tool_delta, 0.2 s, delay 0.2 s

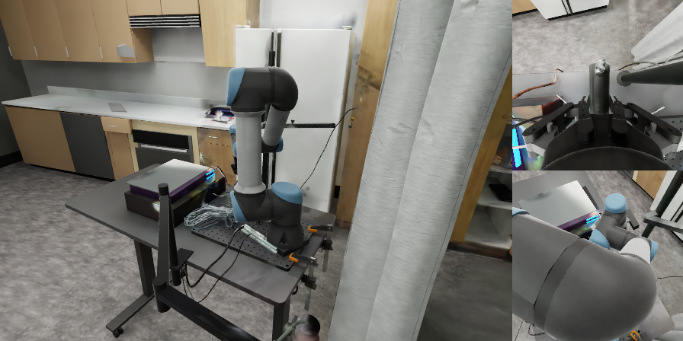R -60 657 1359, 9 98 15, 84 0 -53, 37. Camera 746, 0 41 91, 100 0 0

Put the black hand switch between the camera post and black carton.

R493495531500500500463
